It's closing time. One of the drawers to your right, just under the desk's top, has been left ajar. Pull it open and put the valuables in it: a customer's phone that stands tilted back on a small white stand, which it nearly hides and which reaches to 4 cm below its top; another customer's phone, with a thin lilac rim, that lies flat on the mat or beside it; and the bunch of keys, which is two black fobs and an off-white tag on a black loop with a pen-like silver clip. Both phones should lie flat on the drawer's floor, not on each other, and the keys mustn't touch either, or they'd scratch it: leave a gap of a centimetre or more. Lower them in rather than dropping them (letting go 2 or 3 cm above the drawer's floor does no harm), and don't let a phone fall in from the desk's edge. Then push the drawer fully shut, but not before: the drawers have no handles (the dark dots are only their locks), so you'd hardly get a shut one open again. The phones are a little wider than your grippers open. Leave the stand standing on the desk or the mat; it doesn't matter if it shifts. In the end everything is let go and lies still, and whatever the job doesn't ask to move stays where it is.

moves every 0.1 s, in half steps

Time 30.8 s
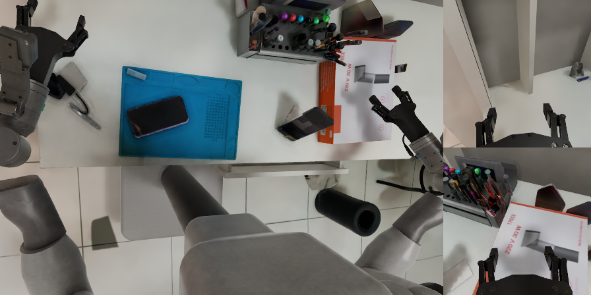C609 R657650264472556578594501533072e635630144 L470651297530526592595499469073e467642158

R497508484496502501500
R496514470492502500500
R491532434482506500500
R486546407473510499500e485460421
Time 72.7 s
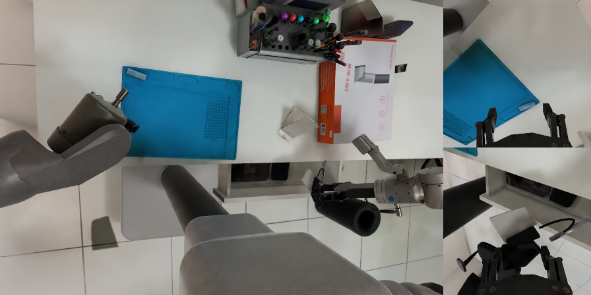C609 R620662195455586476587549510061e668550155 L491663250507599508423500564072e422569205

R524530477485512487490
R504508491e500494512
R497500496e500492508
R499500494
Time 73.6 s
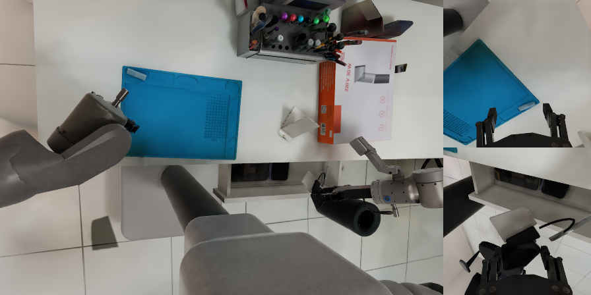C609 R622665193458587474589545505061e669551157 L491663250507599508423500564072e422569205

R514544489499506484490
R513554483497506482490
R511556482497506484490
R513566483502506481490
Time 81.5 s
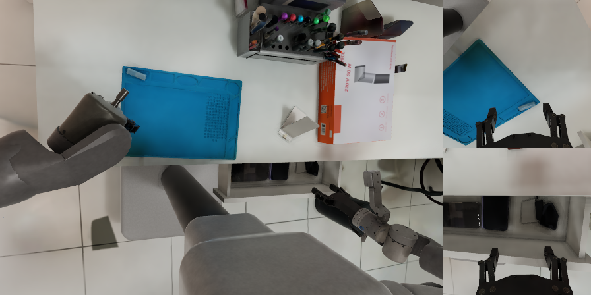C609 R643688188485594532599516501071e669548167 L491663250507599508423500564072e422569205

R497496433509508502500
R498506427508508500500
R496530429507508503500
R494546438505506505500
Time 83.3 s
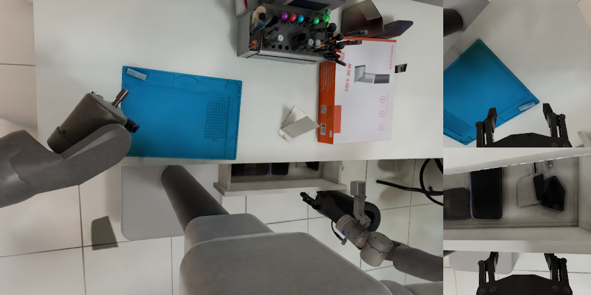C609 R643704185482591538598521495072e673566168 L491663250507599508423500564072e422569205

R505494621508500500500
R504492605508500498500
R503492589
R502494565
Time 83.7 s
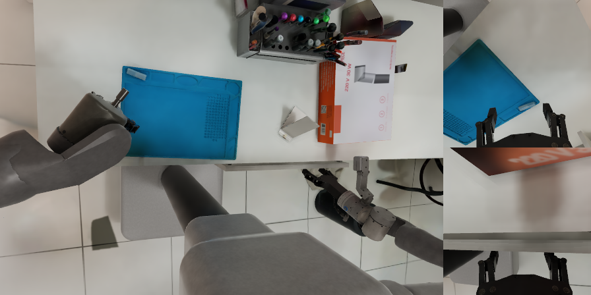C609 R643703202483590540598521496072e673566168 L491663250507599508423500564072e422569205

R502496551
R501498536
R501498526
R501496516
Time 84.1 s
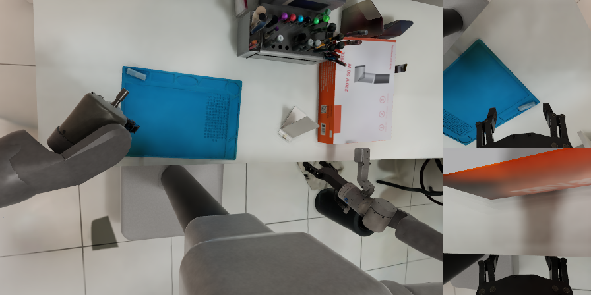C609 R644703208483590541598521496072e673566168 L491663250507599508423500564072e422569205

R500496510
R500498508
R502498508
R502498508
R500498508
R499498506
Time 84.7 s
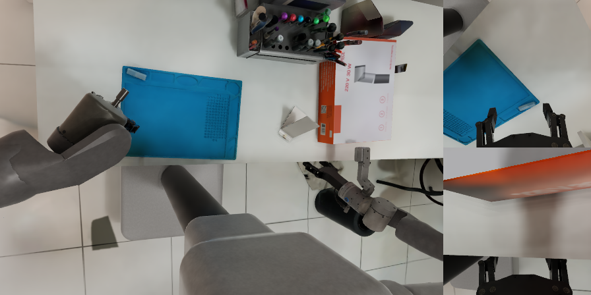C609 R644703209483590541598521496072e673566168 L491663250507599508423500564072e422569205

R501498504
R501498504
R501498504
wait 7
R500496488
R499492472
R500484435
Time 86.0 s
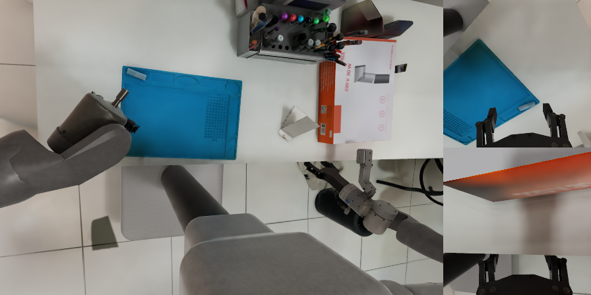C609 R644702209483588544598521496072e673565167 L491663250507599508423500564072e422569205

R501478400
R507470378490500502500
R511462380492500502500
R513470402494500499500
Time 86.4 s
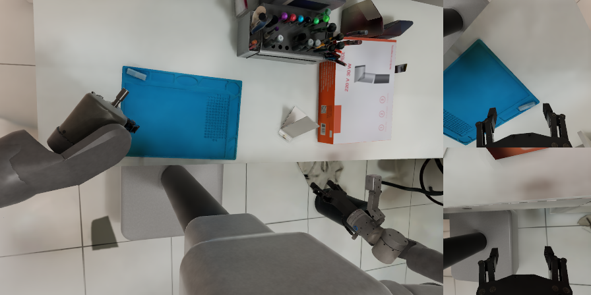C609 R646693190483588544598521496072e672557167 L491663250507599508423500564072e422569205

R507480421492500500500
R501492453494500501500
R498500470494500501500
R498502480
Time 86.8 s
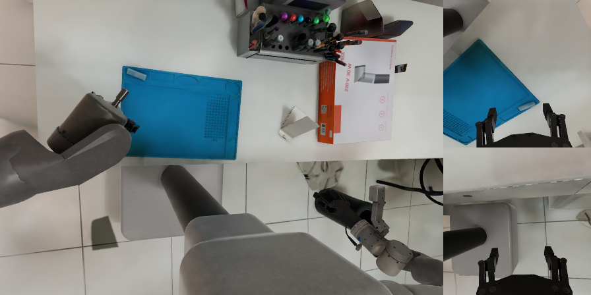C609 R646691184483588544598521496072e671555167 L491663250507599508423500564072e422569205

R498504480
R498504480
R498504480
R500502488
R500502492
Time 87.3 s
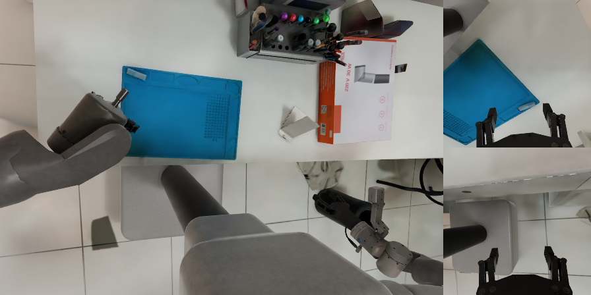C609 R646691182483589542598521496072e671555167 L491663250507599508423500564072e422569205

R501500496
hold
hold
hold
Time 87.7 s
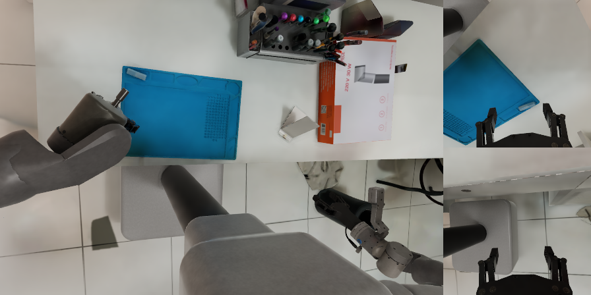C609 R646692182482589542598521496072e671555167 L491663250507599508423500564072e422569205

hold
hold
hold
hold
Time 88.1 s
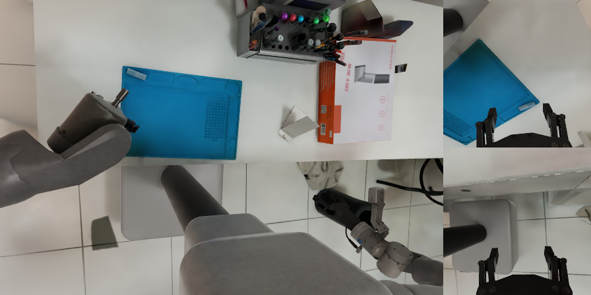C609 R646691182483589542598521496072e671555167 L491663250507599508423500564072e422569205

hold
hold
hold
hold
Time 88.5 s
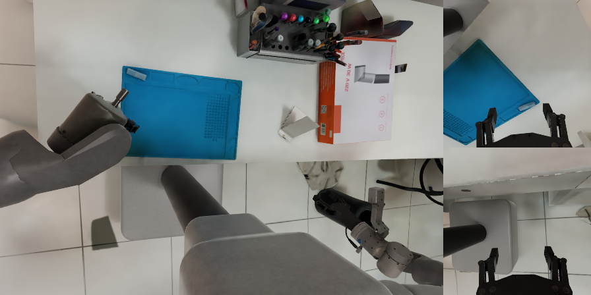C609 R646691182483589542598521496072e671555167 L491663250507599508423500564072e422569205

done
